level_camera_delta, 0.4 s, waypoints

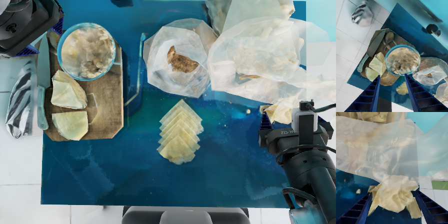R 226 851 41, -10 67 73, 99 0 13, 83. L -239 660 156, 0 100 -1, 79 0 61, 50. Camera 870, -4 100 4, 100 4 0

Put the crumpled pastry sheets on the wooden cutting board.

R385431498500450499494 L500500500500500500501
